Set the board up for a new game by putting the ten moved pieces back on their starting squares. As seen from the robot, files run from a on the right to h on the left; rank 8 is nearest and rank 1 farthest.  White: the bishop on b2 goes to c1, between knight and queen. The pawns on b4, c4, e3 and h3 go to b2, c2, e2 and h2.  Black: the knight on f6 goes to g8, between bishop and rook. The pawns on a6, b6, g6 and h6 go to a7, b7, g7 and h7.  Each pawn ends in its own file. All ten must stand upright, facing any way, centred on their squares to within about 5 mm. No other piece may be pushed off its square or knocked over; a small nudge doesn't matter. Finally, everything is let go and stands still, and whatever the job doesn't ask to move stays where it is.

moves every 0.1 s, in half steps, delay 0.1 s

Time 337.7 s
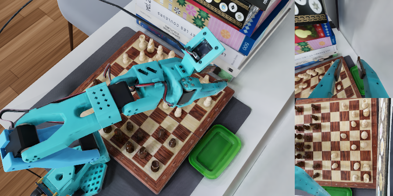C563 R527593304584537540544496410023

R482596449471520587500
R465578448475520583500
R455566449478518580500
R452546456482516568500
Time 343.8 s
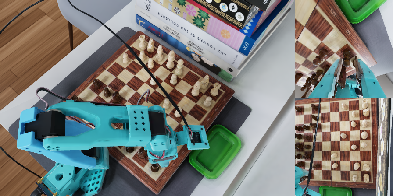C563 R505627282509599504517503402018

hold
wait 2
R501484504500496498500
R505468507501494496500
R504456525498476498500
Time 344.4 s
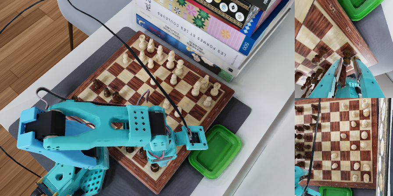C563 R504627282507600504517503402017

R504450543498458498500
R504470553499454496505
R504490555499452496505
R499506532498470500500
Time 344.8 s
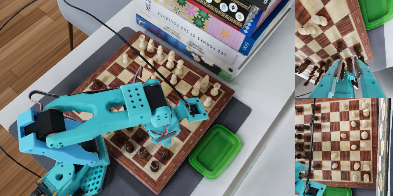C563 R505620290507600505541501409019

R497516510500490502500
R498512502
R498504502
hold
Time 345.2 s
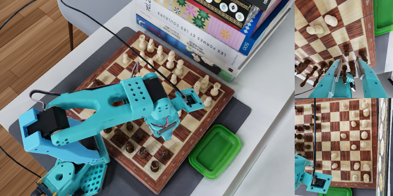C563 R505621293507600505548501412021

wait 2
R499508504
R499516504
R500524498
R503530494500502500500
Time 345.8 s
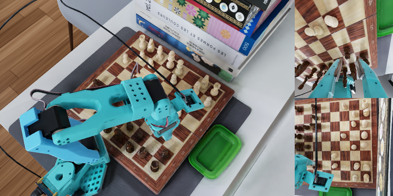C563 R505623293508600506549501413021

R501522496
R501512496
R500506498500500500486
R498504498500500502486
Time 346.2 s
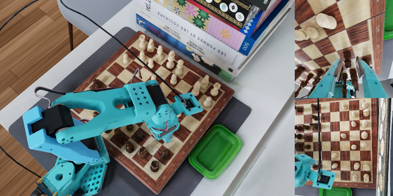C563 R505627293508600506549501413019

R500502498500502500492
hold
hold
hold
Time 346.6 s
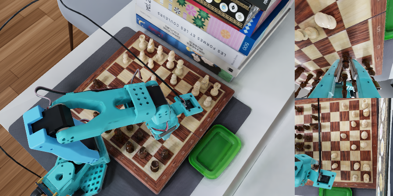C563 R505627293508600506549501413011

hold
R502488498500500498500
R506476499501500496500
R490476486500506498500
R476482474500512500500
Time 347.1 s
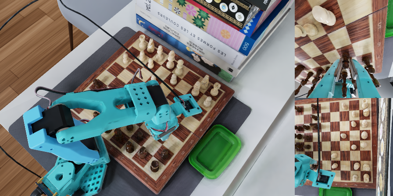C563 R505626292506600505548501413011

R472490471500514500500
R476498474500516498500
R488504484500510498500
R497510495
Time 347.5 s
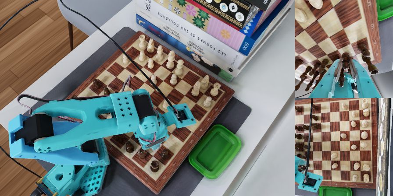C563 R500625287507600505540502408011

R500506500
hold
hold
hold
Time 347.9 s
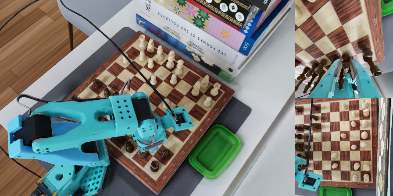C563 R500626287506600505539502408011

R504498501
R502504500
R504508501
R502508500
R500506498
R498504500
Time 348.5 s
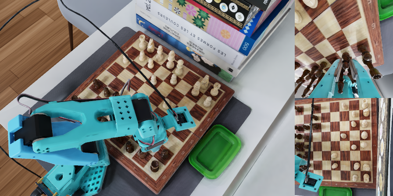C563 R501627287509599506539502408011

R498504500
R498502500500500502506
R498502500500500502506
hold
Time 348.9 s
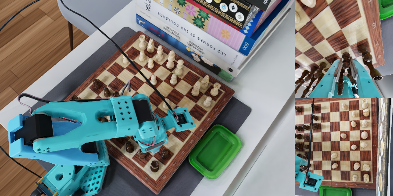C563 R501627287509599506539502408013

hold
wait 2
R501484504500498498500
R505468507501496494500
R519452521505490481500
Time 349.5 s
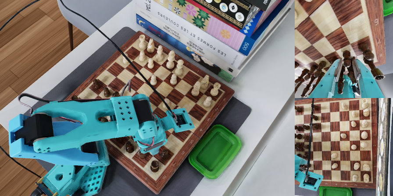C563 R500626287506600505539502408016

R531442537511488469500
R542454553513484466500
R555468567516480464500
R558478574519482467500
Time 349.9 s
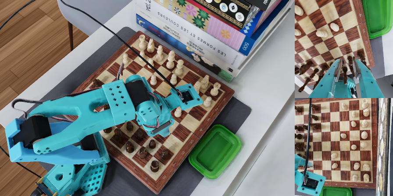C563 R507618295525596513549499413016

R556482571519486468500
R554488571521490471500
R552490569523492471500
R542494557518494476500
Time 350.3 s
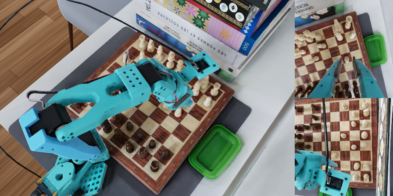C563 R519615309544585529556499417016

R533498548515494482500
R516508529509498491500
R500518510
R497512504
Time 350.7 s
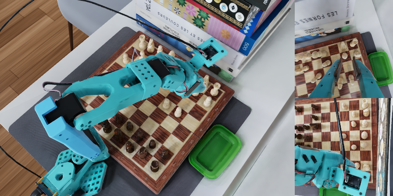C563 R525616317553576537558500419016

R495506503
R497498504
R497498504
R499498504
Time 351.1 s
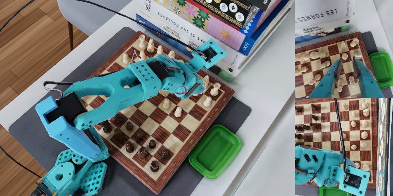C563 R525617317552577537558500419016

R499498506
R499498504
hold
hold
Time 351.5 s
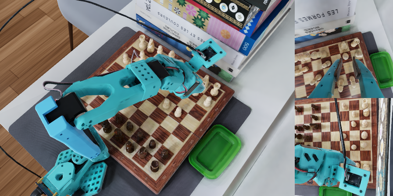C563 R525617317552577538558500419016

hold
R507502507500498498507
R512506514501496494507
R505526509498496500500
R500538502
R498534498
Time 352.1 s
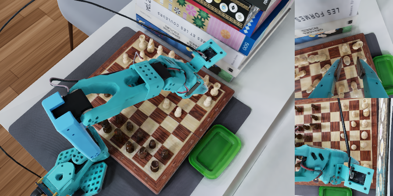C563 R526620319553575539559500419022

R496524497495498503500
R498510500498498502486
R498506498498500502486
R498504498498498502491
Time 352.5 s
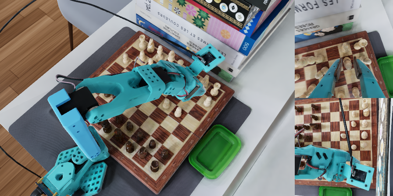C563 R526623319553576539559501419015

R498504498
R498504498
R498504498
R498504498498498502504
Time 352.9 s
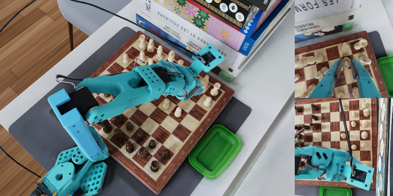C563 R526623319553576539559500419012

hold
R502486502500500498500
R505468507503498494500
R498468524501492496500
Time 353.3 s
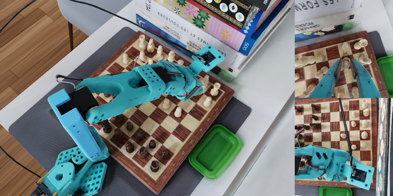C563 R526623319552577538560500420012

R492476541498484500500
R493484545500484500500
R494496542500486500500
R496506524500492500500
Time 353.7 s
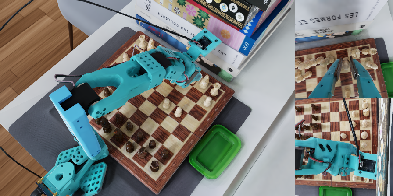C563 R525620326548577542567499426012

R497512508
R498508502
hold
hold
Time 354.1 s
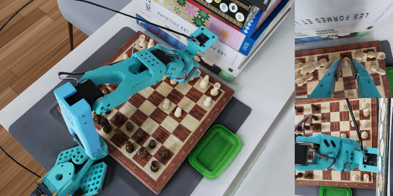C563 R524621328547577543569499427012

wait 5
R502506500
R502514500502502502500
R498514500
R500510500
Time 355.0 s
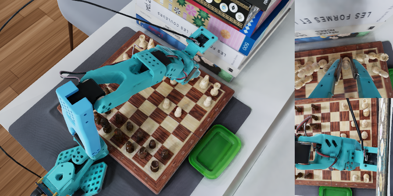C563 R524622328547576544569499427012

R500504500
R498504500
R500502500500502502514
R500500500500502500506
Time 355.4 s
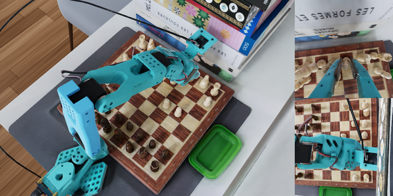C563 R524623328547577544569499427013

hold
hold
hold
hold
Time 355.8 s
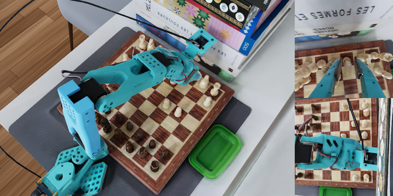C563 R524623328547577544569499427018

hold
R502480502502500498500
R503460505
R480470473495512517504
R460476445489526533500
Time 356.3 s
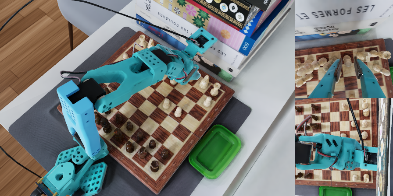C563 R523621327544580541567501426018

R450488432486532540500
R443498425484536540500
R451502434487532532500
R459504447488528526500
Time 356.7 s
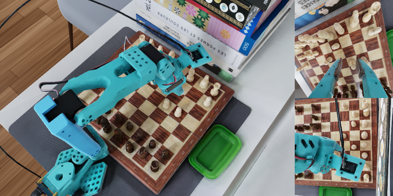C563 R512619315527593524548509413021

R479510468491518517500
R496516487497508508500
R501512494
R503504496
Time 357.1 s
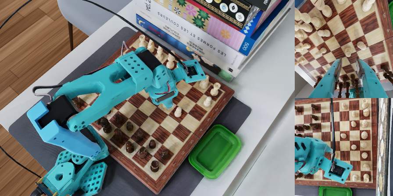C563 R508621310520597517538509408021

R503502496
R503502496
R503502496
R503502496
hold
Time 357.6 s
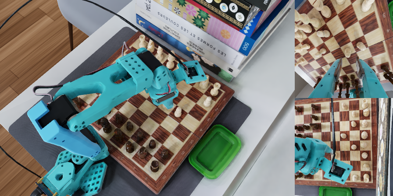C563 R508621309520597517538509408021

hold
hold
R500508498
R500518498
R500526500
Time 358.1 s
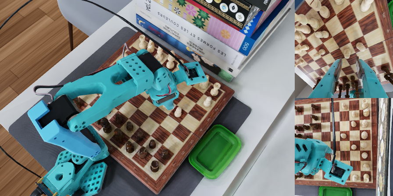C563 R508622309520596517537509408021

R500530502498496502500
R498522500
R500514498
R500506500500500500486
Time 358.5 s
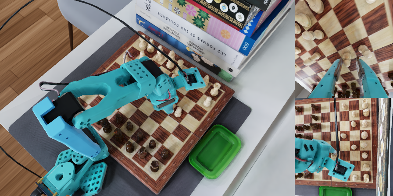C563 R508627309519597517537509407021

R500502500500498500486
R500500500500498498491
hold
hold
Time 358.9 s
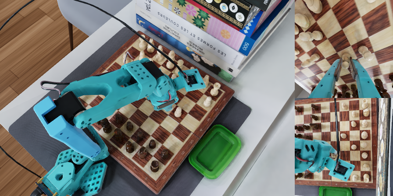C563 R508628309520597517537509407011

hold
R503488505
R506476511500496500490
R525476532500492498490
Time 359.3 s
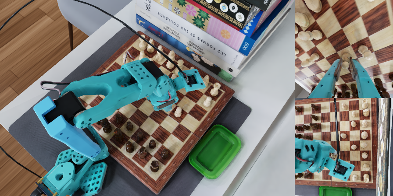C563 R508627309519597516537509407011

R543482551500490498504
R541492553500490498500
R534498546500492498490
R521506532
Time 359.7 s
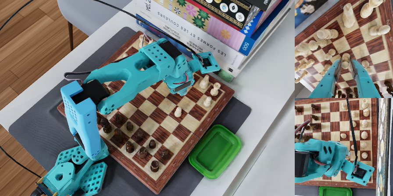C563 R517624318520597517540508409011

R511508518502496498504
R503504509
R501498506502498498490
R501498508
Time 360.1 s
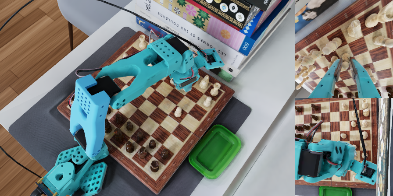C563 R519626320519597516541508409011

R501498508502498498504
R499498506
R499498506500498498490
R499498506
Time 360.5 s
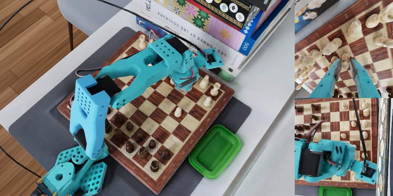C563 R518626320519597517541508409011

R499498504500498498504
hold
R502498500500500500490
R498506500
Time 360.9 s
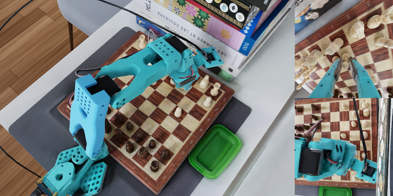C563 R519626321519597517542508409011

R496512497500504502504
R497514495
R494514497497502504490
R496510497
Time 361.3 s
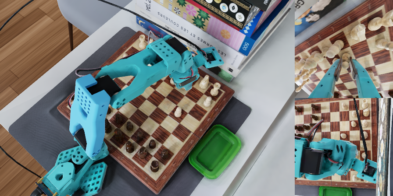C563 R519626321521596518542508409011

R498506498498500502504
R498504498500502502514
R498504498500502502506
hold
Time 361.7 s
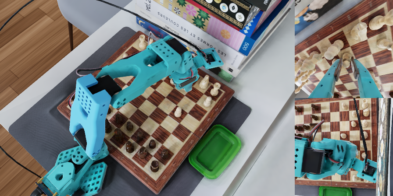C563 R519627321520596518541508409016

R496504497
R498504498
hold
hold
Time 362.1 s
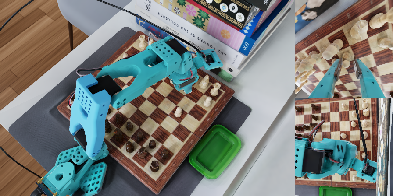C563 R519627321520596518541508409017

hold
R502482502500498498500
R505466507503498496500
R498458484501492494500
R492454462499486492500
R485466441500490488505
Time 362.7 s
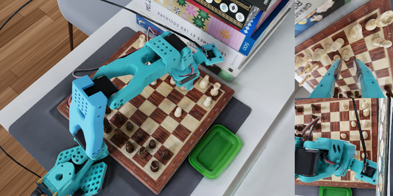C563 R518622319521596519545507411017

R485480429500496486505
R487492439500500488500
R489498450500502490500
R496508473
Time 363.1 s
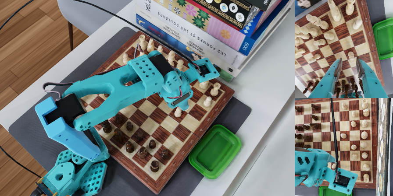C563 R515620307527595518547504412021

R499516492498498498500
R500510498
hold
hold
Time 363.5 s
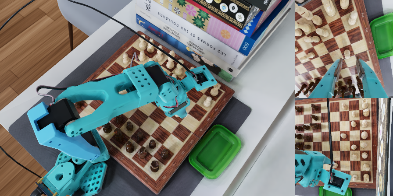C563 R514621305528594519547503412021

hold
hold
hold
R504504499503498492500
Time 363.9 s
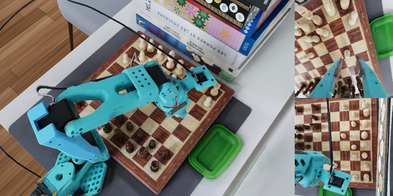C563 R514621305528594519548503412021

R506510499506494485500
R502522498504494488500
R500528500501496492500
R498522500
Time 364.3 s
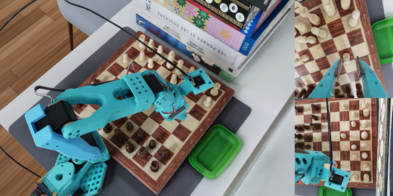C563 R515625305535591522551501414021

R498514500
R502506500500500500486
R498504498500500502486
R498502498500500502491
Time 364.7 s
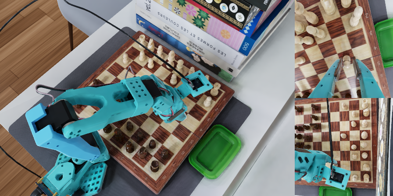C563 R515627305536590523552501414013

hold
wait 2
R503488505500498500504
R506476511500496498500
R523476532500494500500
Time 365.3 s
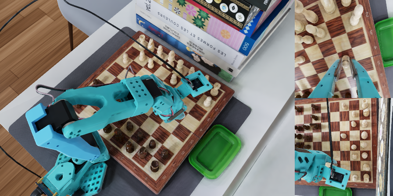C563 R515626305536591523552501415011

R541480551500492500500
R539492552500490500500
R534500546500492500500
R521506532
